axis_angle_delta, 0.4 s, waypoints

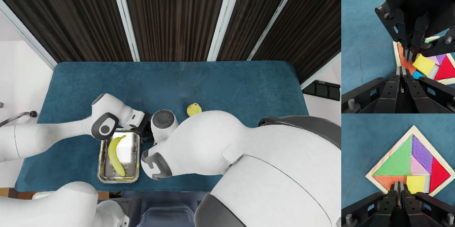R 312 19 28, -1 0 -100, -54 84 1, 1. L 348 55 29, -27 -70 -67, -93 36 0, 1. Camera 104 -12 877, 40 1 -92, 3 -100 0

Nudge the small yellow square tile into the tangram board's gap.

right position: -1.3 1.5 0.1; rotation: -0.20 -0.10 -0.97 0.7; gripper: 0.0
left position: 0.1 0.1 -0.4; rotation: 0.87 0.26 -0.42 0.1; gripper: 0.0
